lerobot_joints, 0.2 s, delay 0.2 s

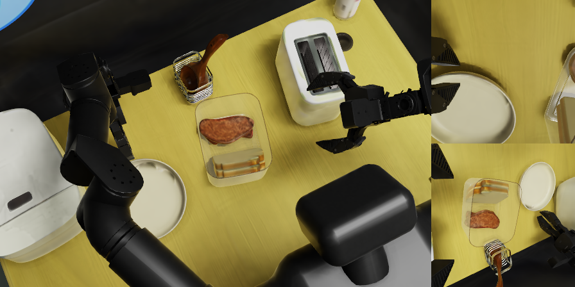R joints -9 -133 10 -158 -84 9 2, 317 -130 244, 41 49 -77, 91 -26 31, 108. L joints 81 157 46 -51 40 14 -87, 483 252 66, -42 4 -91, -90 8 42, 26. Camera 27 241 1360, 28 -14 -95, -45 -89 0
{"right_j1.pos": -9.0, "right_j2.pos": -133.2, "right_j3.pos": 9.7, "right_j4.pos": -158.3, "right_j5.pos": -83.7, "right_j6.pos": 9.4, "right_j7.pos": 1.5, "right_grip.pos": 100, "left_j1.pos": 80.6, "left_j2.pos": 157.4, "left_j3.pos": 45.7, "left_j4.pos": -51.4, "left_j5.pos": 40.3, "left_j6.pos": 13.7, "left_j7.pos": -87.1, "left_grip.pos": 24}

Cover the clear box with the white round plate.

{"right_j1.pos": -9.0, "right_j2.pos": -133.2, "right_j3.pos": 9.7, "right_j4.pos": -158.3, "right_j5.pos": -83.7, "right_j6.pos": 9.5, "right_j7.pos": 1.5, "right_grip.pos": 100, "left_j1.pos": 81.4, "left_j2.pos": 156.6, "left_j3.pos": 45.4, "left_j4.pos": -53.4, "left_j5.pos": 40.4, "left_j6.pos": 14.4, "left_j7.pos": -84.9, "left_grip.pos": 24}
